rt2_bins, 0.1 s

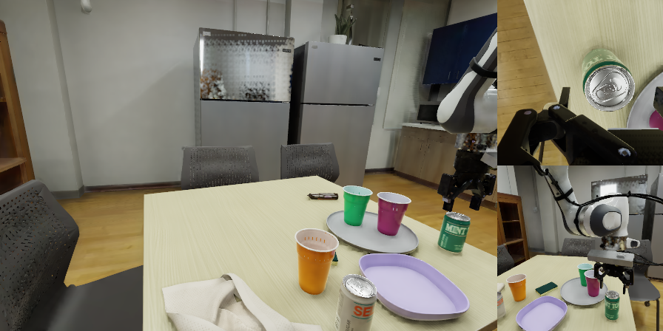R 425 -348 126, -1 0 -100, 26 97 -1, 82. Camera 94 444 403, 88 -39 -26, -40 -92 3

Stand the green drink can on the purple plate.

0 128 128 124 128 128 128 16
